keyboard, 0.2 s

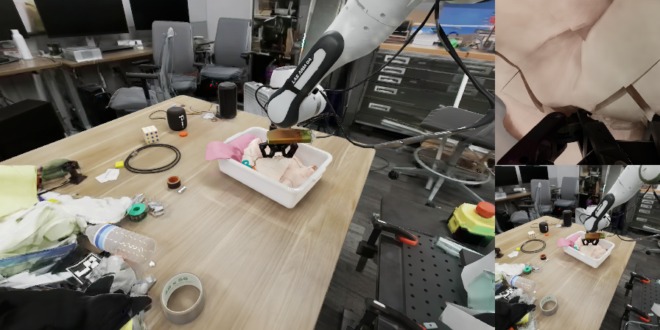R 119 506 720, 0 100 0, -100 0 -9, 33. Camera 540, 1 58 82, 100 -2 0

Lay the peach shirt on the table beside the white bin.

> r29 x32
